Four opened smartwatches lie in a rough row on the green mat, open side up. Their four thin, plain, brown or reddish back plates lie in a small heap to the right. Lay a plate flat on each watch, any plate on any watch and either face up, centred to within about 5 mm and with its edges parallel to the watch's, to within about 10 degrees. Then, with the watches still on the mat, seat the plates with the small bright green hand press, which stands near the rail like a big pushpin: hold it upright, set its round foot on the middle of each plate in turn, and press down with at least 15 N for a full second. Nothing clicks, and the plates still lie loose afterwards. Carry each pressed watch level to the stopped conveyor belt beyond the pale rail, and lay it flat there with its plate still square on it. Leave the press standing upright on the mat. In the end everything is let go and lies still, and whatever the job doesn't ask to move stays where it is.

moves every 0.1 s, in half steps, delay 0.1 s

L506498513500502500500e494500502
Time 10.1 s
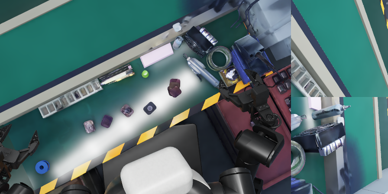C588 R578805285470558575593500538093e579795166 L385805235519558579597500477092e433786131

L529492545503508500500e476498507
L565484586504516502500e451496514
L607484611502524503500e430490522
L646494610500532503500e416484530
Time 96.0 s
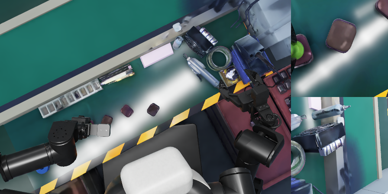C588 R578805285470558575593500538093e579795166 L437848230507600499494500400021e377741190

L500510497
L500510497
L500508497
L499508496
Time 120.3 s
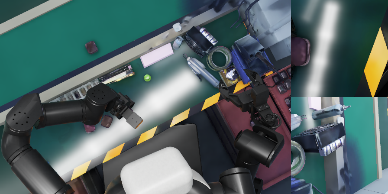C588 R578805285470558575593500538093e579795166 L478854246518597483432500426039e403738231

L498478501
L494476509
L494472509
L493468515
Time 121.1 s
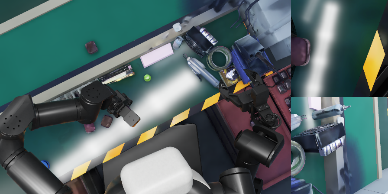C588 R578805285470558575593500538093e579795166 L476845248518597482432499427039e400733229

L492468513
L492468513
L492468513
L495478511
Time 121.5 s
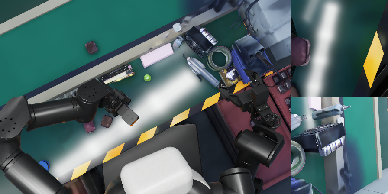C588 R578805285470558575593500538093e579795166 L474840250518597482432499427039e398730228

L497478510
L494472509
L495476511
L497488507
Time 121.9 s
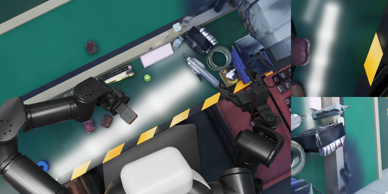C588 R578805285470558575593500538093e579795166 L473837251518597483432500426039e397728227

L500494500
L500496500
L500496503
L500496503
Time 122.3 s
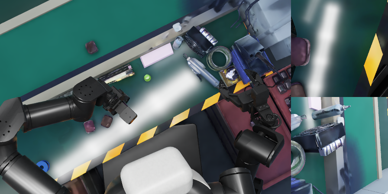C588 R578805285470558575593500538093e579795166 L473836251518597483432500427039e397728227

L500498503
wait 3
L497500517503496500500e500502500
L490498556506484501500e500512500
L475496608510470503500e500526497
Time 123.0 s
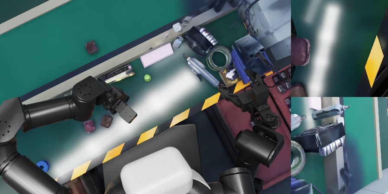C588 R578805285470558575593500538093e579795166 L472836258518597486437501422039e397730227

L457494647511454502500e499538496
L433490669512442499500e500544493
L402488666509432499500e498548490
L375492649503424498500e497550485
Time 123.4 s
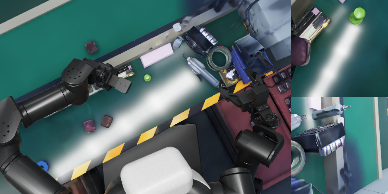C588 R578805285470558575593500538093e579795166 L456833290520598501474506404039e397738225

L357500617497424495500e499550484
L352508582493428493500e497544482
L362514550493436493500e496538481
L388516525493448493500e497530485
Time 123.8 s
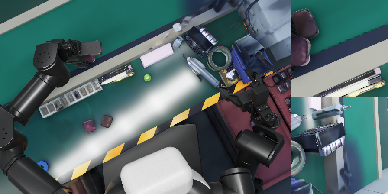C588 R578805285470558575593500538093e579795166 L429834305523597507520502402039e396745222

L430514508494468495500e499518491
L471508501496486498500e500508497
L496504498
hold
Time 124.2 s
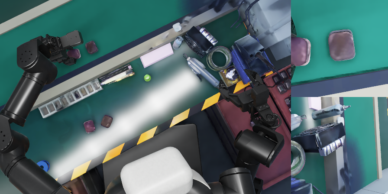C588 R578805285470558575593500538093e579795166 L422836306523597507530500405039e396747221

hold
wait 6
L500512500
L500522500
L498520501
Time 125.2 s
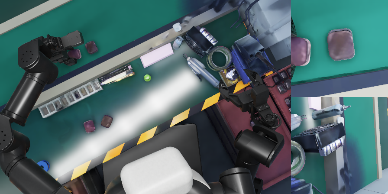C588 R578805285470558575593500538093e579795166 L423838305524597507530499405039e396748221

L497516500
L497518500
L497514500500500500514
L497506500500500500514
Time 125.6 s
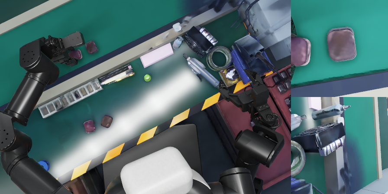C588 R578805285470558575593500538093e579795166 L423840306524597507530499405044e397749221

L497502500500500500512
L497502500500500500505
hold
hold
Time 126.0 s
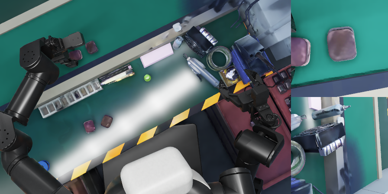C588 R578805285470558575593500538093e579795166 L423841306524597507530499405052e397749221

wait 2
L497488500
L499476498
L498478501
L502478499500500500512
L505472494500500500512
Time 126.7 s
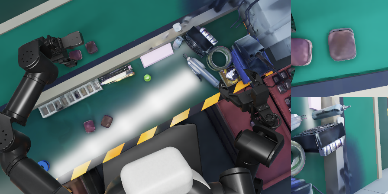C588 R578805285470558575593500538093e579795166 L423837305523597507530499405057e396748221

L505466494500500500509
L504476495
L504478495
L506476491
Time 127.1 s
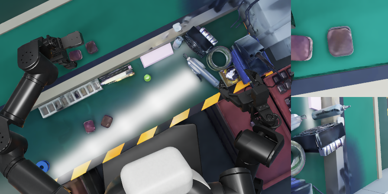C588 R578805285470558575593500538093e579795166 L424833303523597506530499405063e394746220

L504480495
L503488500
L500496500
L501496502
